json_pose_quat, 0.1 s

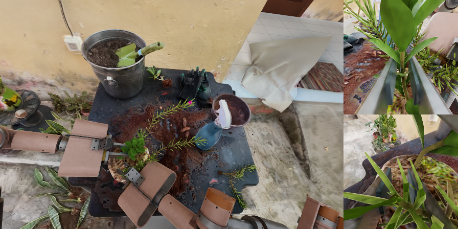R 380 195 102, 61 63 -49, 72 -69 0, 20. L 416 169 160, -7 -93 -35, -100 7 2, 15. Camera 269 117 605, 51 -17 -84, -12 -99 12
{"right": {"position": [0.380, 0.195, 0.102], "rotation": [0.199, -0.793, -0.337, -0.466], "gripper": 0.020}, "left": {"position": [0.416, 0.169, 0.160], "rotation": [0.422, 0.566, -0.597, 0.382], "gripper": 0.015}}

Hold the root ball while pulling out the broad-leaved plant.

{"right": {"position": [0.380, 0.194, 0.101], "rotation": [0.194, -0.797, -0.337, -0.462]}, "left": {"position": [0.415, 0.168, 0.172], "rotation": [0.422, 0.563, -0.597, 0.385], "gripper": 0.013}}
